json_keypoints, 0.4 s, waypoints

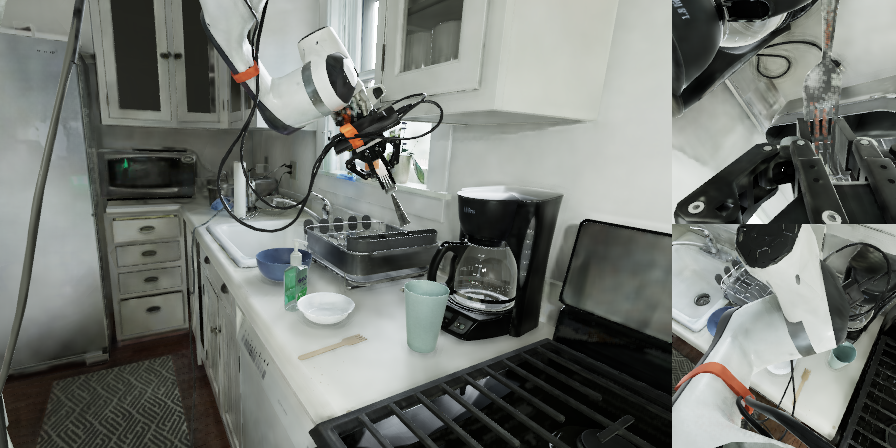R 741 -139 323, 52 -27 -81, -34 80 -49, 23. Camera -69 -463 408, 85 48 -22, 50 -87 4
{"arm": {"points": [678.2, -106.5, 419.7, 748.3, -156.5, 333.4, 733.3, -121.8, 312.0]}}

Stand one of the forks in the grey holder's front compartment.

{"arm": {"points": [726.0, -91.0, 418.0, 802.1, -138.3, 337.6, 802.1, -120.1, 329.3]}}
